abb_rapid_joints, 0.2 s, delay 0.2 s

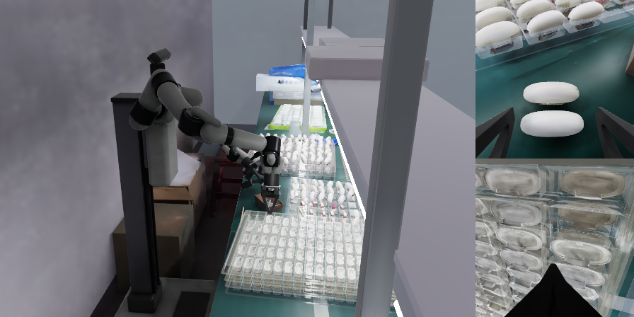R joints -56 43 -58 -72 -56 -63 -68, 457 -298 129, -1 -34 -94, 5 94 -34, 0. L joints 17 67 -17 -126 39 10 3, 417 188 50, 75 -40 -53, -48 -88 0, 73. Camera 496 -1753 859, -10 93 -34, 99 11 0
T_ROB_R: MoveAbsJ [-56.4,42.8,-57.7,-72.4,-56.2,-63.1,-68.4], vmax, fine, tool0;
T_ROB_R: g_MoveTo 0.0;
T_ROB_L: MoveAbsJ [16.6,67.0,-17.4,-125.9,39.4,9.7,2.8], vmax, fine, tool0;
T_ROB_L: g_MoveTo 73.2;

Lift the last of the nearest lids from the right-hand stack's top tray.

T_ROB_R: MoveAbsJ [-55.0,43.1,-57.1,-71.4,-57.8,-62.6,-67.6], vmax, fine, tool0;
T_ROB_L: MoveAbsJ [18.4,71.4,-14.3,-130.8,43.7,11.2,5.4], vmax, fine, tool0;
T_ROB_L: g_MoveTo 73.5;
